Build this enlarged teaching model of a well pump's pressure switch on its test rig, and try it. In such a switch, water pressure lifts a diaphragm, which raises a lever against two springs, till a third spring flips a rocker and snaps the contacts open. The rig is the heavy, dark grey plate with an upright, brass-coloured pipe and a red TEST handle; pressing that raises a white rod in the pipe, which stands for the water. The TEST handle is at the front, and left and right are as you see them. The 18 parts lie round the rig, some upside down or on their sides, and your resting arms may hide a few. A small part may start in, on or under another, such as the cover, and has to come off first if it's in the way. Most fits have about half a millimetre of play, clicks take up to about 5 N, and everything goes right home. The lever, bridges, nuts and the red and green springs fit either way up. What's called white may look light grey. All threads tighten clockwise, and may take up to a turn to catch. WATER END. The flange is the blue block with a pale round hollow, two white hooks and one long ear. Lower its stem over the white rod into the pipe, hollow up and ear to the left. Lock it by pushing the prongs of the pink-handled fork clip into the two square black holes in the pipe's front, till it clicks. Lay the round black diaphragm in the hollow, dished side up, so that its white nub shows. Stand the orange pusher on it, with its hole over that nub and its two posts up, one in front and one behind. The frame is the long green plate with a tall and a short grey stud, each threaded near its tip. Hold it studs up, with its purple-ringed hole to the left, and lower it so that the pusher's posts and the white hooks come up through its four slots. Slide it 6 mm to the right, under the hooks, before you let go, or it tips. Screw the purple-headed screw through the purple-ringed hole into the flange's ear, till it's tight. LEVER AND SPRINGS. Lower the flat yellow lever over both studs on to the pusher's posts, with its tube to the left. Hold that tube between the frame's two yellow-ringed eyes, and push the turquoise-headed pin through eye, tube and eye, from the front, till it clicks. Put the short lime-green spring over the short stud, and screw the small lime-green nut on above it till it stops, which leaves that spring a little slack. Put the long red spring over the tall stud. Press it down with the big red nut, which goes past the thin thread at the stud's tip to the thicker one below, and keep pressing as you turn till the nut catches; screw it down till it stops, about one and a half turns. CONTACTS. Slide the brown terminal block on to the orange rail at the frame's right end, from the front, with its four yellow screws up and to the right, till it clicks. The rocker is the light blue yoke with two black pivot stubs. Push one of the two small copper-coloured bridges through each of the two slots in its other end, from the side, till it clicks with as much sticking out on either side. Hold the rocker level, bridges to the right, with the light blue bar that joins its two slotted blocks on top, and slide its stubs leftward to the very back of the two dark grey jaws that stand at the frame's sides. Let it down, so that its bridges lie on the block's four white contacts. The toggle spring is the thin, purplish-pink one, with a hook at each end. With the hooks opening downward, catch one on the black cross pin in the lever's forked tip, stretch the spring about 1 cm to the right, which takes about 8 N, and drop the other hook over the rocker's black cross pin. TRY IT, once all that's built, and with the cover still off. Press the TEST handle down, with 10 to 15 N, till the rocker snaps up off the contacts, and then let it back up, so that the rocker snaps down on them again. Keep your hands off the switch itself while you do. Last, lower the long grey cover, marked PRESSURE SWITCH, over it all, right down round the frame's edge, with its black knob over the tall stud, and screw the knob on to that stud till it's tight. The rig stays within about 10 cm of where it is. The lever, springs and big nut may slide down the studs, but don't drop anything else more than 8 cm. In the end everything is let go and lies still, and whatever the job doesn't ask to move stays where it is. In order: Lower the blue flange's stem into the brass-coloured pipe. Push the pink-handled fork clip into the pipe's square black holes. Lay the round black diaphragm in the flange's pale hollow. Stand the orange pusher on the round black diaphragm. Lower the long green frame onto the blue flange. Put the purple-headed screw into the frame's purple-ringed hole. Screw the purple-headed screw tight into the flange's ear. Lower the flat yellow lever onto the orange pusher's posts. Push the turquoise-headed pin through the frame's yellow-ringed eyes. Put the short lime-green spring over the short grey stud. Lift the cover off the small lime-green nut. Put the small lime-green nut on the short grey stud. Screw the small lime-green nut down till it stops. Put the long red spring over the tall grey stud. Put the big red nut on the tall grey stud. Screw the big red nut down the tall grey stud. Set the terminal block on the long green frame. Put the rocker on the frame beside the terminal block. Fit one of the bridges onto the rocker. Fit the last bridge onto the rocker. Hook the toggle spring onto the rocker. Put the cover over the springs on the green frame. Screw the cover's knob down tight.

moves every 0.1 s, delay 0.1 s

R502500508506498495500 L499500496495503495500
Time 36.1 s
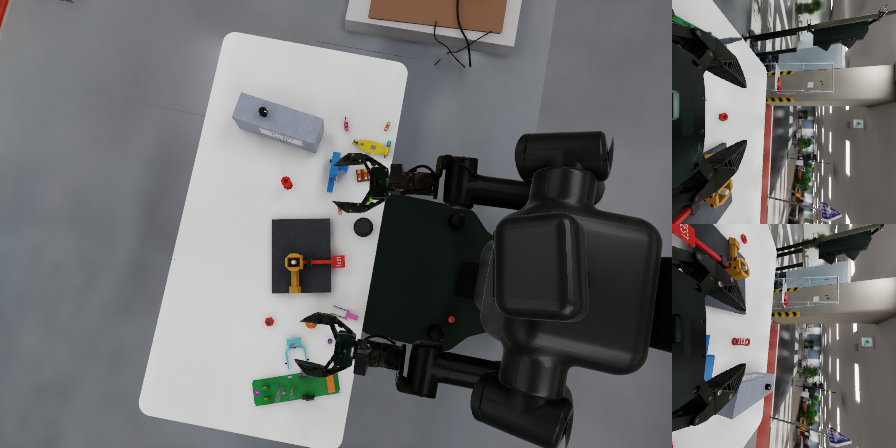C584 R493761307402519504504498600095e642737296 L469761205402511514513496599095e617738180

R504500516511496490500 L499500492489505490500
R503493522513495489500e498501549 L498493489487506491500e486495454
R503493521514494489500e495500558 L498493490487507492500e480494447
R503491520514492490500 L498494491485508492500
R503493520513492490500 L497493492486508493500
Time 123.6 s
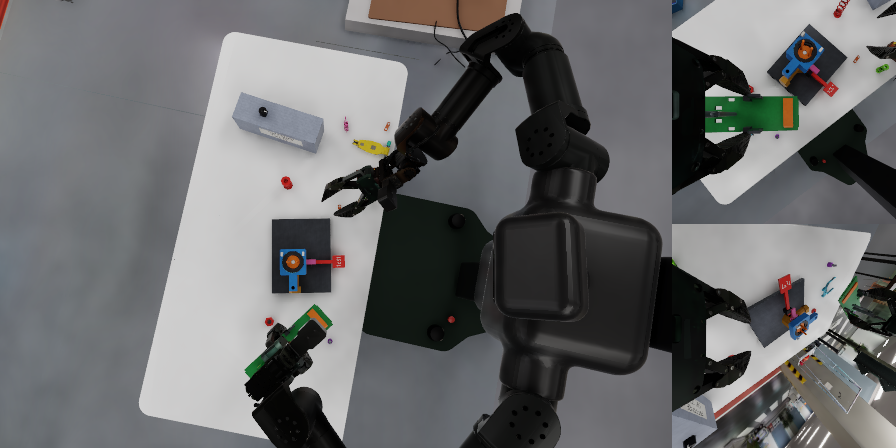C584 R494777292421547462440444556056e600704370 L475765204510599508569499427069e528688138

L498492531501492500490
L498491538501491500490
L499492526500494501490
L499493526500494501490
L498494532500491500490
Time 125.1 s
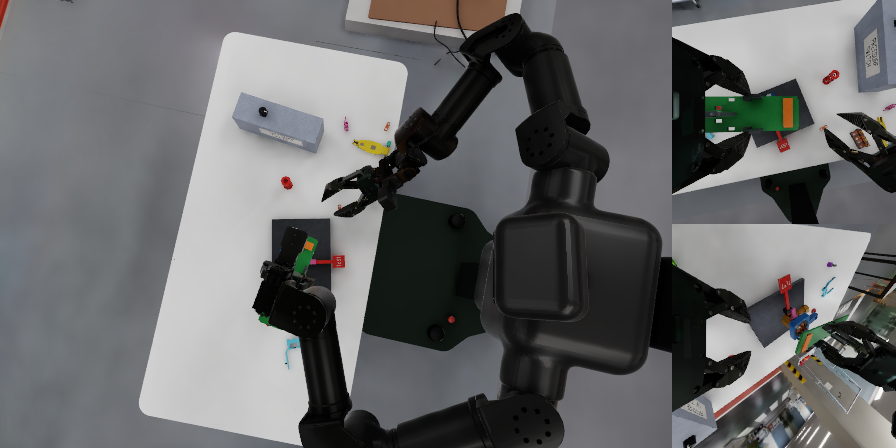C584 R494777292421547462440444556056e600704370 L472762249504599513595501467069e511695172

L498500522501492500490
L496502528501487500490
L500502531501489500490
L499502524501488499490
L499502520502488499490
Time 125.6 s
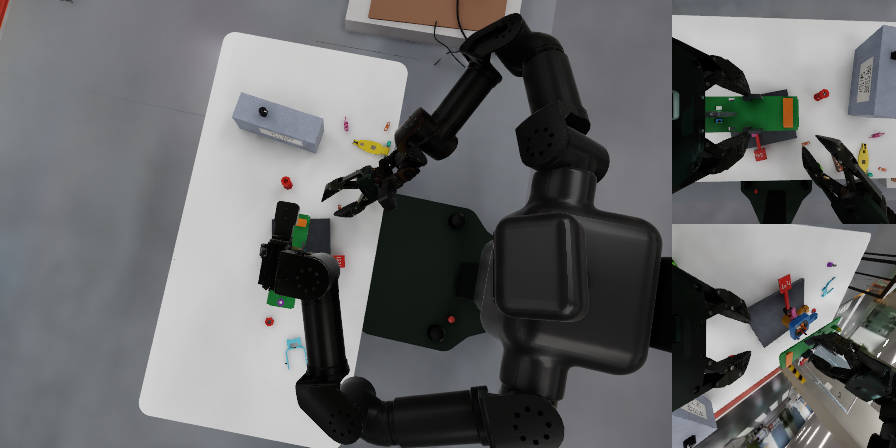C584 R494777292421547462440444556056e600704370 L471763262501599514599501486069e509696187

L499502517502489500490
L499502512501492500490
L500504508501496499490
L500506504
L500507502500498499490
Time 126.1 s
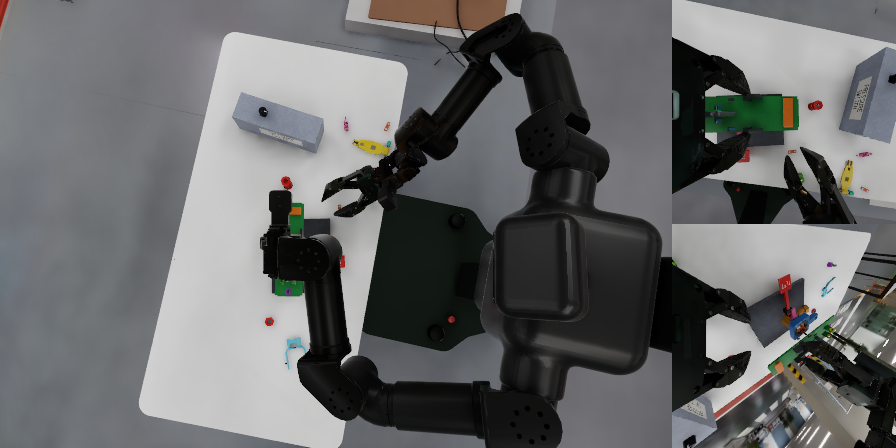C584 R494777292421547462440444556056e600704370 L470765268499599516600501500069e510699195

L500506503
L500506503501498500490
L500506502
L501504502
L500500502
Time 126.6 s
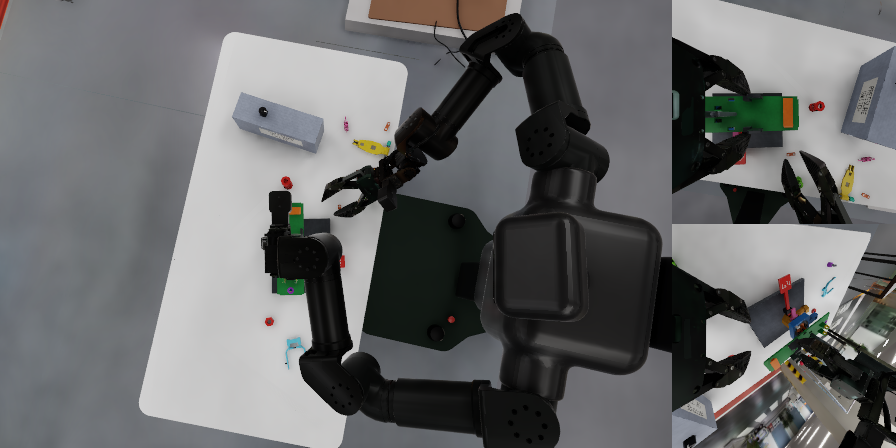C584 R494777292421547462440444556056e600704370 L470769269499599516600501502069e511702197

L500498502
L500498501
L500498501
L500498501
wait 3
L502500499
L503501498
L502502498
L500502499
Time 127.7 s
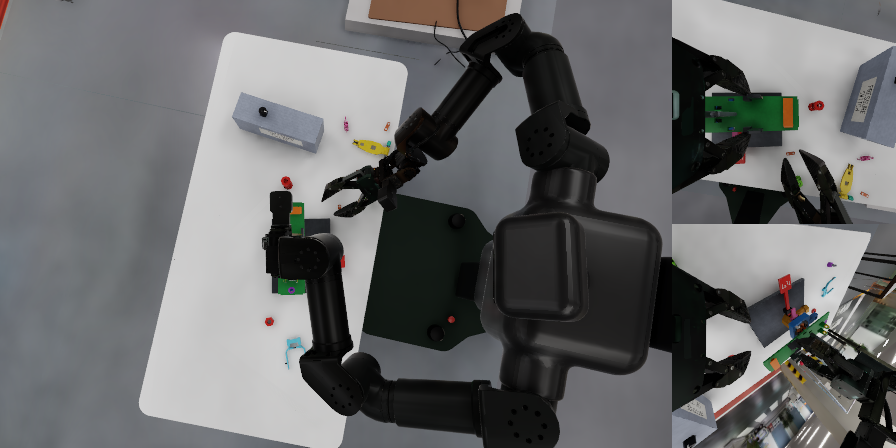C584 R494777292421547462440444556056e600704370 L471768269499599517600501502069e511702196

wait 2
L500501499500499500490
hold
L500503499
L500506500
L500507500
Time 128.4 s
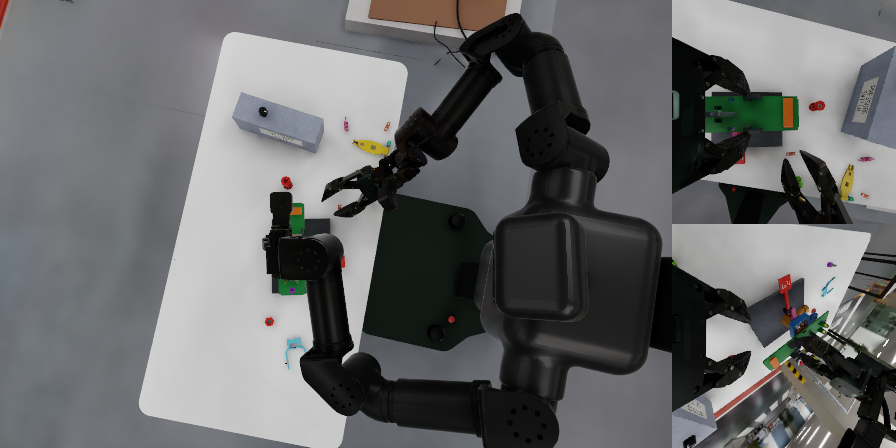C584 R494777292421547462440444556056e600704370 L471769269499599517600501503069e511703196

L500507500
L500507500
L501507500
L501504501
hold
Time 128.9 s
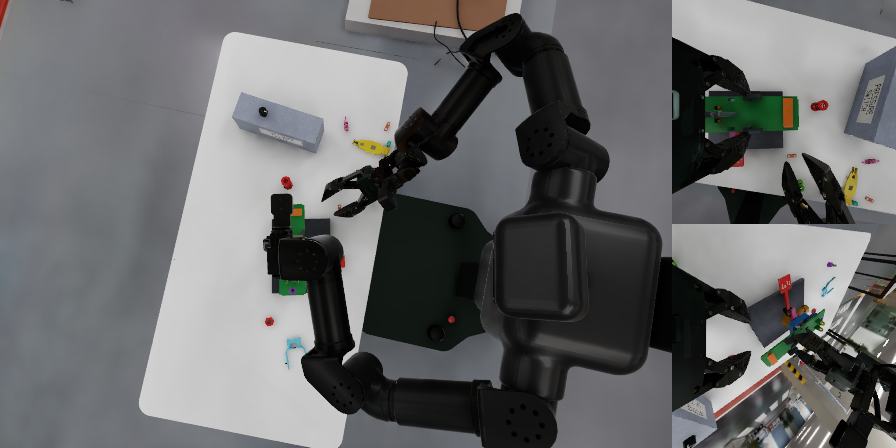C584 R494777292421547462440444556056e600704370 L471773268499599517600501503069e512705196

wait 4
L500501500
L500502500
L500503500
L500503500
L500503500
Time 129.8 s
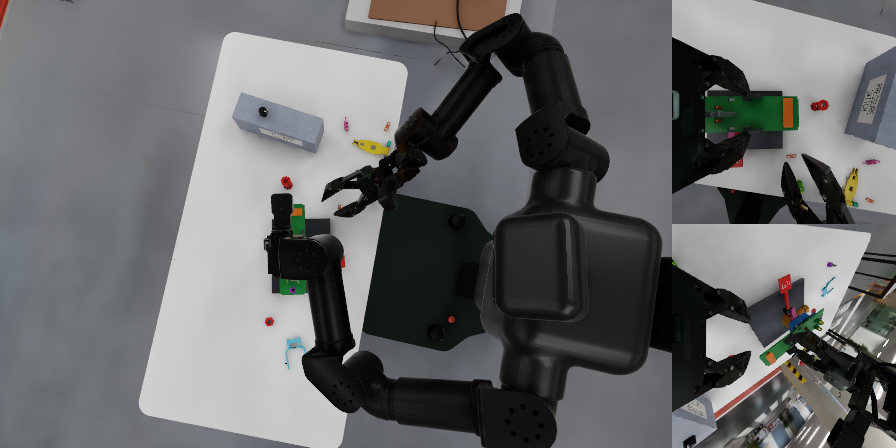C584 R494777292421547462440444556056e600704370 L471774269499599517600501503069e512705196

L500504500
L500504500
L500505500
L500505501
L501503500
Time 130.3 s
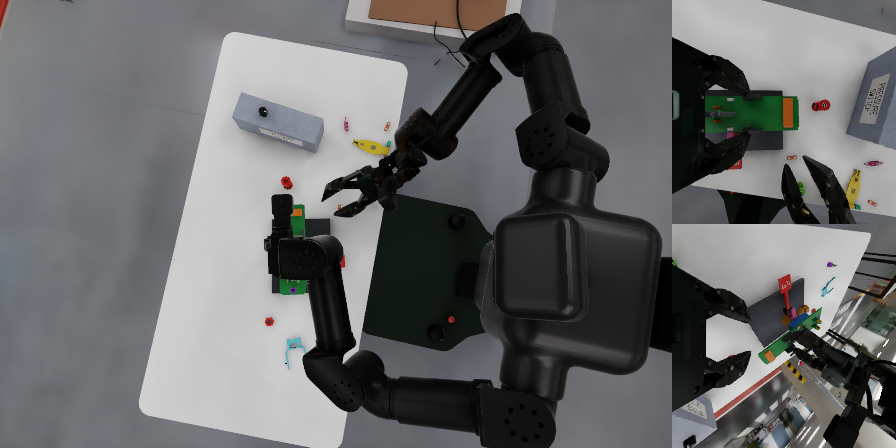C584 R494777292421547462440444556056e600704370 L471776269499599517600501503069e513706197

hold
L500500500
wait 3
L500500501
L500500503
L500500504
L500500504
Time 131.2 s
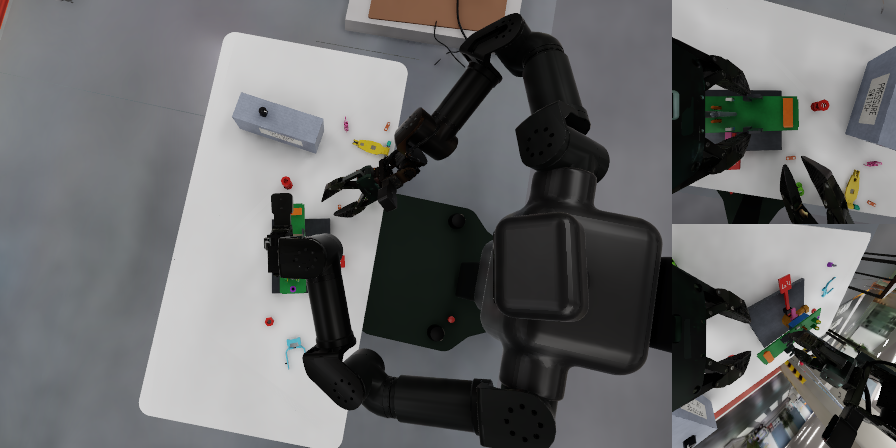C584 R494777292421547462440444556056e600704370 L471776270499599517600500503069e513706197

L500500503
L500500504
L500500503
L500499503
L500500500
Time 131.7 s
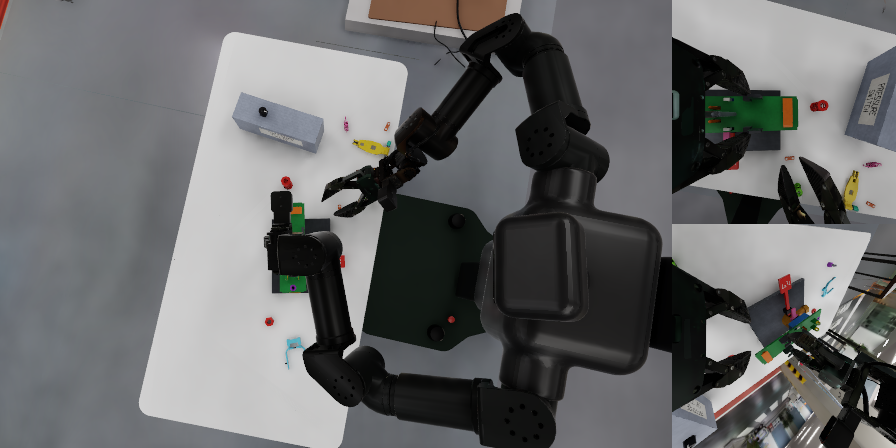C584 R494777292421547462440444556056e600704370 L470776270499599517600500504069e513706199

hold
hold
hold
hold
R500500500500500500468 L500500500500499500514
R500500500501500500468 L500500500500499500512
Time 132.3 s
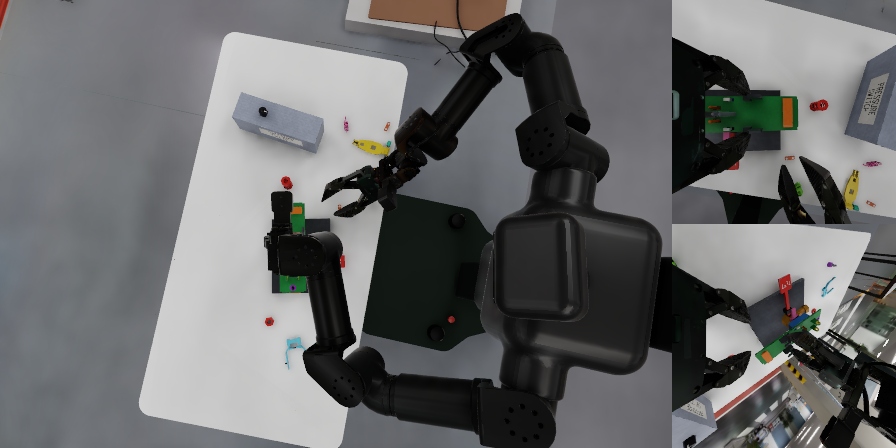C584 R494777292421547462440444556056e600704370 L470776270499599517600500503069e513706198

R500500500501500500475 L500500500500500500510
R500499499500499500490 L501500500500500499505
hold
R499501502
R500501502
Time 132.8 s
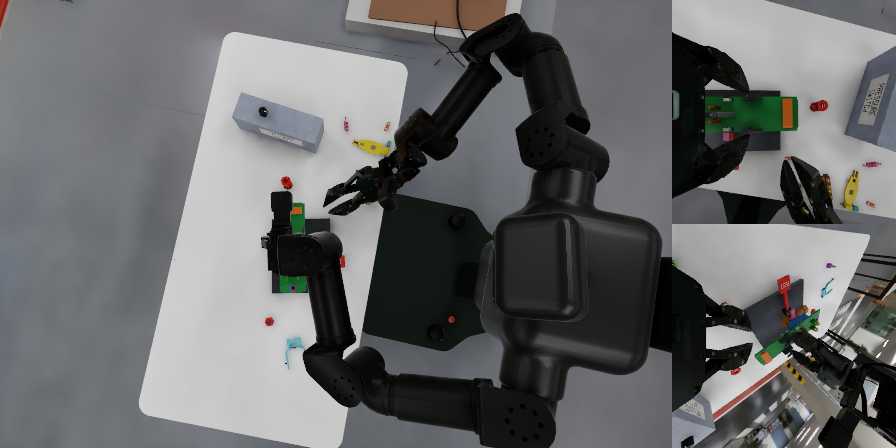C584 R494777292421547461439444556024e600704369 L470776270499599517600500504080e513706198

hold
R501503486498499499500 L500489498
R502505470495498497500 L499477496
R503505461493497496500 L498472495
R503504463494497495500 L499485485505501501500
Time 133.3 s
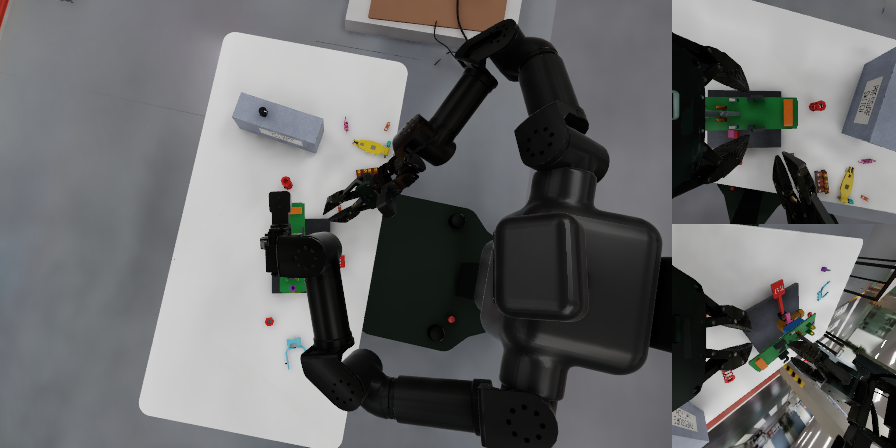C584 R495778285423548458437447557024e598708367 L471770269500599517600499504080e512705196

R503505464495497495500 L499498475510501501500
R502503462494497496500 L500505468512499500500
R502504462494497496500 L503505471513500500500
R502505463495497496500 L502505471513500500500
R502504463494497495500e492521483 L502505470513500500500
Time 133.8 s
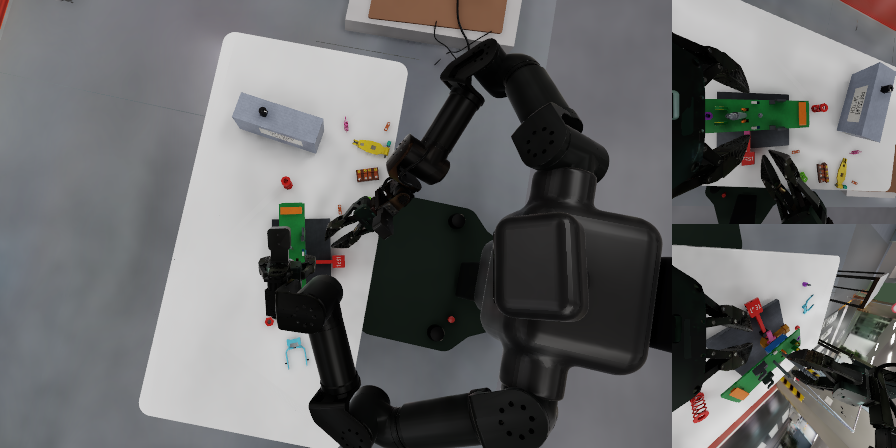C584 R496781266429549450430458558024e592716361 L470769257499594535600500503080e518711174

R503504463494497495500e493521481 L501505470513500500500
R501504465495498496500 L501505469513499500500
R502504464495498495500 L501505469512499500500
R502504463494497495500 L501505468512500500500
R502504463494497495500 L500505468512499500500
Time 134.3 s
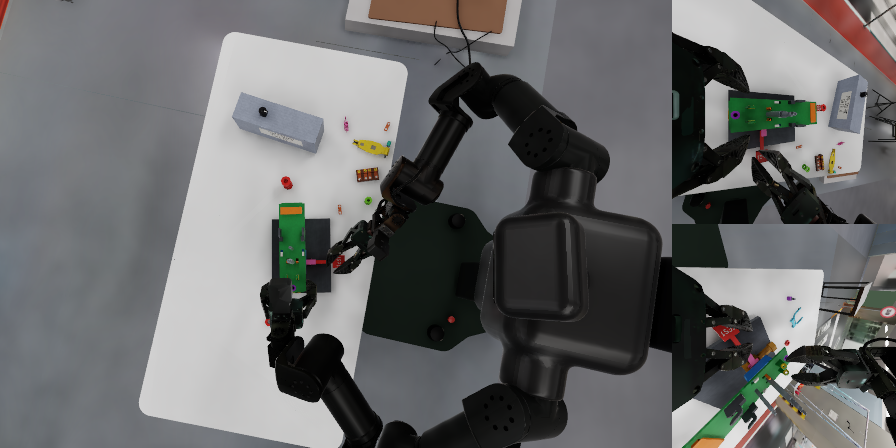C584 R498783249435551443425469558024e587725353 L471770243499584554600500503080e532719155

R502505464495498495500 L499507466512498500500
R502504463495497495500 L499507466512499500500
R503504463495497495500 L499508465511499499500
R502505465496497495500 L499508466511499499500
R503505463496497494500 L500507478506499499500
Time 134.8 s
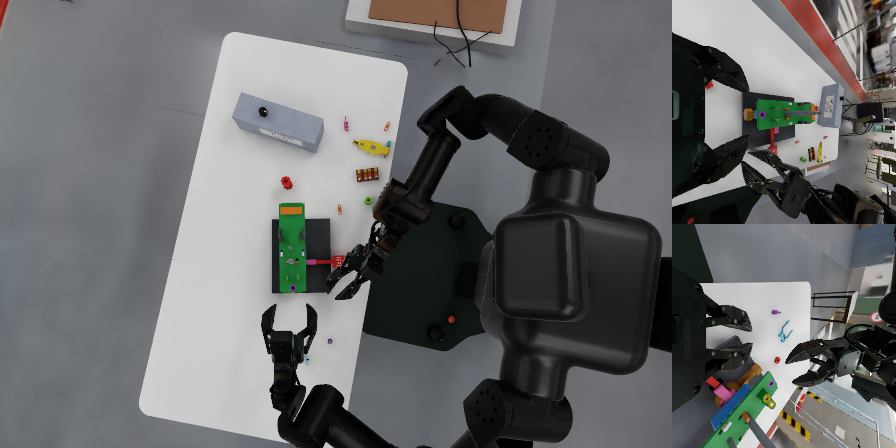C584 R499786229444550434419482556024e581732341 L471772227498567574600501502080e548720141

R502504464495498494500e494514472 L500505490
R502503466495498495500e496513474
R500503480497499497500
R500502484498499497500
R500502483498499497500
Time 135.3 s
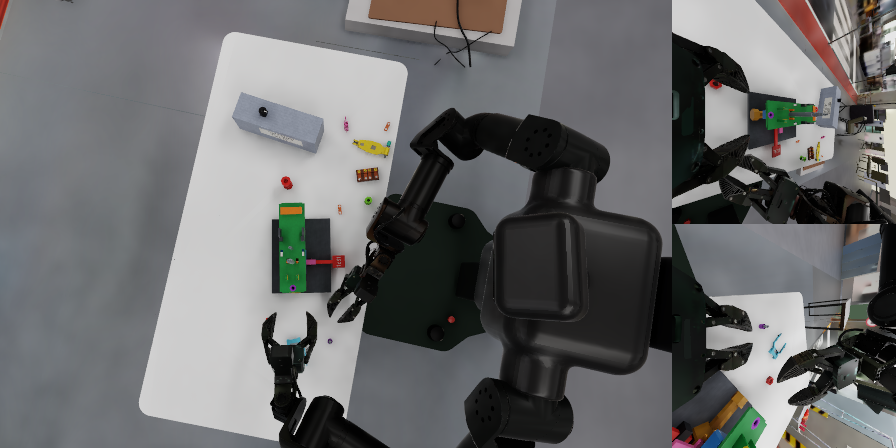C584 R501788214451551429416493553024e578737330 L471773223498565576600500503080e550720139

R500500482498499498500
R500501486498499498500
R501501488498499498500
R501500490
R501500491499499499500
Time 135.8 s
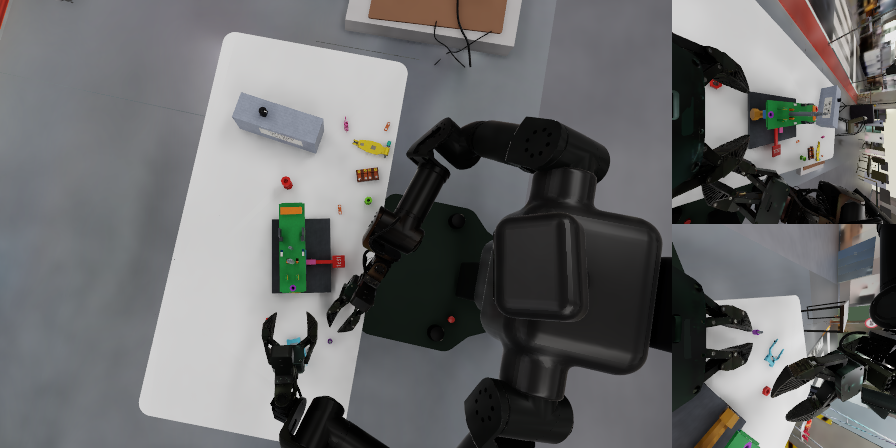C584 R501789207454550427415497552024e576738325 L471773223498565576600500503080e551719139

R501500491499499498500
R501500491
R501499491498499499500
R500500495
hold
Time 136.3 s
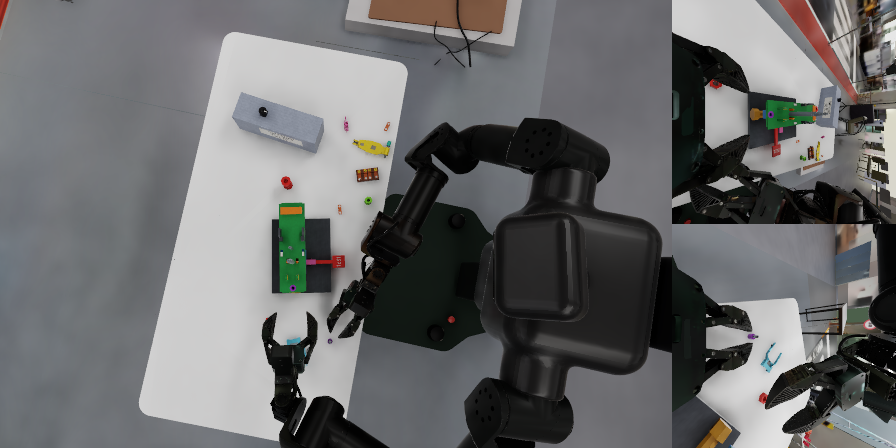C584 R501789203456550426414499551024e575739322 L471773223498565576600500503080e551719139

R501499498
R501499498
R501499498
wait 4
R497504495
R495507492
R494507492
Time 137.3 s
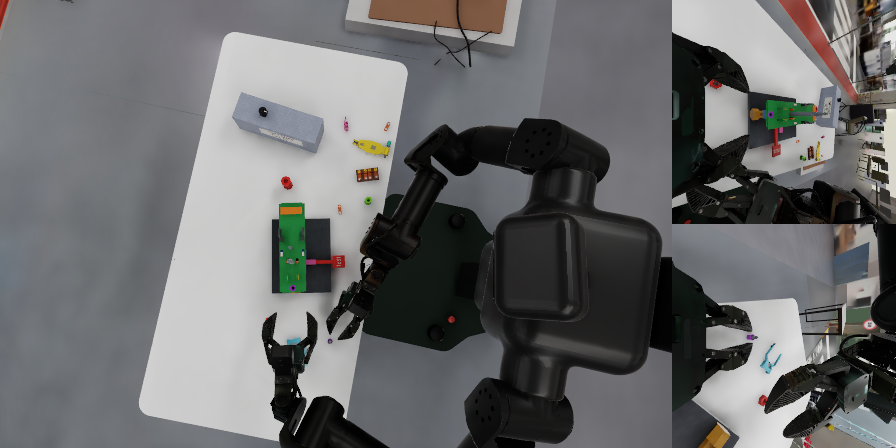C584 R501790201456550425414501551024e574739321 L471773223498565576600500503080e551719139

R494505495
R496503496
R496503496
R496504496
R495504496
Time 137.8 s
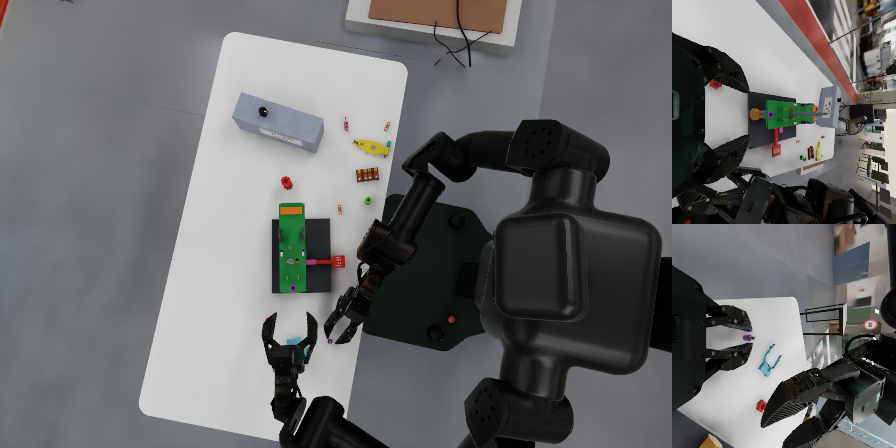C584 R499792198456550425414501551024e573739317 L471773223498565576600500503080e551719139

R496504496
R497501498
Re495497501
Re495497502
R498501502
